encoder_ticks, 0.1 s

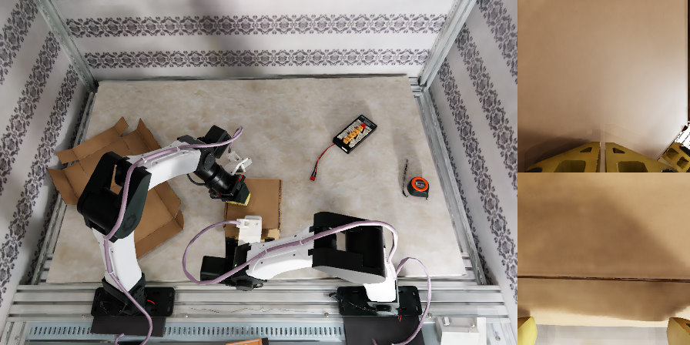R joints 83 112 61 -36 44 84, 153 13 28, 71 -3 -70, -4 -100 1, 69. L joints -28 108 68 -42 40 -9, 252 32 63, -23 -59 -77, -33 -70 63, 0. Camera -179 -23 966, 50 1 -87, 0 -100 -2
2992,3322,2745,1642,2554,2999,69,1731,3280,2826,1568,2500,1940,0

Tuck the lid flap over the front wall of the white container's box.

2987,3319,2737,1648,2540,2996,70,1730,3280,2815,1560,2484,1932,0
